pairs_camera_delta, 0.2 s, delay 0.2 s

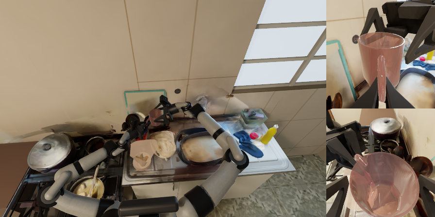R -42 37 912, -91 31 28, -3 -72 69, 89. L -84 84 908, 75 -48 46, 66 52 -54, 7. Camera 1221, -2 -71 -71

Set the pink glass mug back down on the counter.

R: position x=+0 y=-1 z=+0 rotation rx=+0.0 ry=-0.2 rz=+0.3 grip=-42 | L: position x=+0 y=+0 z=+0 rotation rx=-0.1 ry=+0.0 rz=+0.0 grip=-7
